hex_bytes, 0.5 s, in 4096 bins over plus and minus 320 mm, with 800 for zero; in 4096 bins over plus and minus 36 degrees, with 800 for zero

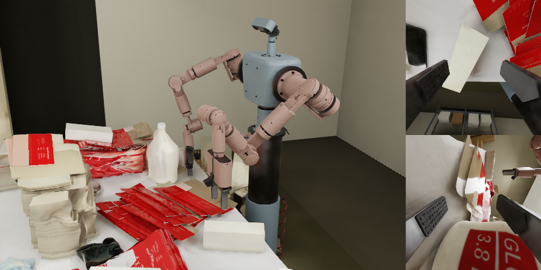R -63 875 1910, 10 32 -94, 4 -95 -31, 81. L 62 759 1363, 2 100 -2, -34 2 94, 82. Camera 941, 0 34 94, 100 0 0

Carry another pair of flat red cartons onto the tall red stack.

7FB8098B07EE7E6804000800800800800800800000
